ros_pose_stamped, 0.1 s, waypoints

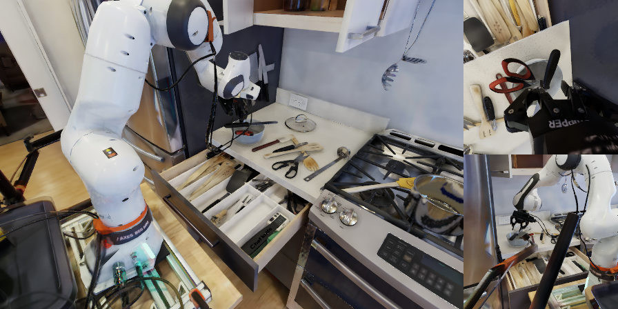R 648 270 132, 26 28 -92, 27 90 35, 46. Camera -36 -496 639, 52 63 -58, 76 -65 -2
pose: {position: {x: 0.6477, y: 0.2701, z: 0.1318}, orientation: {x: 0.157, y: 0.968, z: 0.163, w: 0.110}}
gripper: {position: 0.0462}

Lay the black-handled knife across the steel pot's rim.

pose: {position: {x: 0.6378, y: 0.2713, z: 0.1349}, orientation: {x: 0.245, y: 0.944, z: 0.181, w: 0.129}}
gripper: {position: 0.0458}
